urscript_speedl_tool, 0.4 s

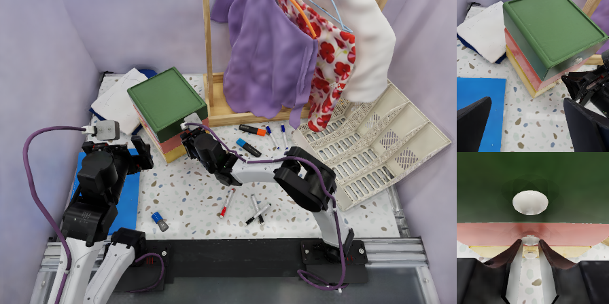R -133 852 518, -56 24 79, 81 -2 58, 22. L -256 683 383, -3 29 96, 99 -13 6, 87. Camera 973, 1 88 48, 100 -1 0

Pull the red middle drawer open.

speedl(in_tool([-0.017, 0.001, -0.070, 0.01, 0.00, -0.01]), a=5) # right
rq_move(255) # right
speedl(in_tool([0.000, 0.000, 0.000, 0.00, 0.00, 0.00]), a=5) # left
rq_move(0) # left
